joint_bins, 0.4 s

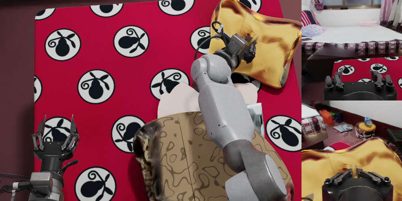R joints -15 79 -2 29 59 -3 47, 747 -423 59, 57 -60 -57, -73 -68 -1, 10. L joints 46 -36 33 -123 -53 -1 -56, 489 155 224, 94 -9 -32, -9 -100 0, 67. Camera 101 -44 1356, 34 -3 -94, -9 -100 0

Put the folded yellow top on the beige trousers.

126 123 122 142 135 123 136 0 128 128 128 128 128 128 128 194
